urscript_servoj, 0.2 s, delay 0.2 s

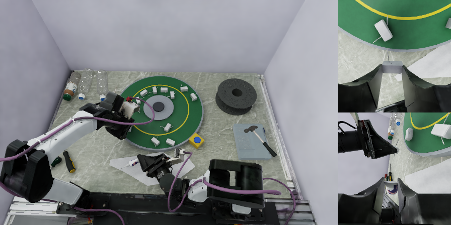R joints 80 102 25 69 48 75, 169 71 115, 84 53 -9, 12 -35 -93, 26. L joints -23 86 61 -43 3 9, 283 180 93, 32 -19 -93, -54 -84 -1, 38. Camera -104 -44 867, 54 2 -84, 3 -100 0
servoj([1.4038, 1.7833, 0.4378, 1.2042, 0.8374, 1.3138]) # right
rq_move(180) # right
servoj([-0.4084, 1.5092, 1.0596, -0.7448, 0.0475, 0.1597]) # left
rq_move(145) # left

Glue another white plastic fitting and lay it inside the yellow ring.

rq_move(196) # right
servoj([-0.3884, 1.7545, 1.3140, -0.7171, 0.0753, 0.1805]) # left
rq_move(255) # left
